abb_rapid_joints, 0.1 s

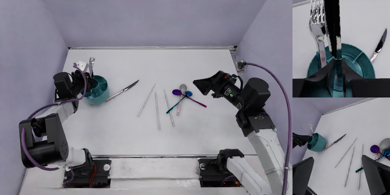R joints 3 45 41 -6 -28 32, 284 -193 287, 84 52 -16, 33 -73 -60, 90. L joints 13 83 38 25 32 11, 409 315 142, 89 -34 -31, -35 -94 1, 12. Camera -110 43 857, 50 -1 -87, -1 -100 0
T_ROB_R: MoveAbsJ [3.3,44.8,40.6,-5.5,-27.7,32.5], vmax, fine, tool0;
T_ROB_R: g_MoveTo 89.6;
T_ROB_L: MoveAbsJ [12.5,83.4,37.7,24.9,31.6,10.7], vmax, fine, tool0;
T_ROB_L: g_MoveTo 12.5;

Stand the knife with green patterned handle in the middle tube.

T_ROB_L: MoveAbsJ [12.8,83.3,37.5,25.3,31.9,10.8], vmax, fine, tool0;
T_ROB_L: g_MoveTo 0.0;
